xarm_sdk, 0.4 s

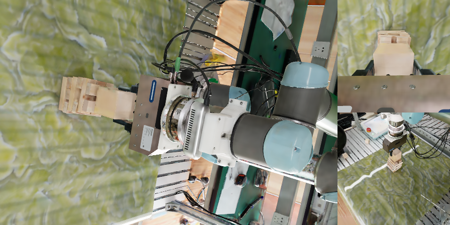R 544 20 149, 0 0 -100, 0 -100 0, 58. Camera 1088 -54 665, -81 10 -58, -59 -18 79
arm.set_servo_cartesian([544.3, 20.0, 149.2, 179.9, 0.2, 0.0])
arm.set_gripper_position(442)

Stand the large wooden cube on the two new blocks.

arm.set_servo_cartesian([544.4, 20.0, 145.0, 179.8, 0.3, 0.1])
arm.set_gripper_position(361)
